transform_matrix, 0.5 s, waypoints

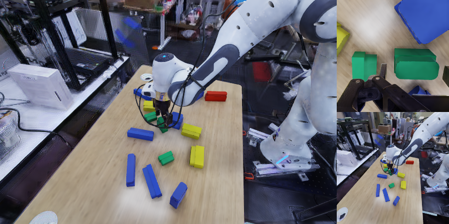R 571 -28 59, -1 1 -100, -65 76 1, 81. Camera 478 506 686, 8 -69 -72, -99 -16 5
matrix: -0.760 -0.650 -0.006 0.571 -0.650 0.760 0.006 -0.028 0.000 0.009 -1.000 0.059; gripper: 0.081

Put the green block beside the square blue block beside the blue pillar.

matrix: -0.759 -0.651 0.002 0.567 -0.651 0.759 -0.006 -0.029 0.002 -0.006 -1.000 0.030
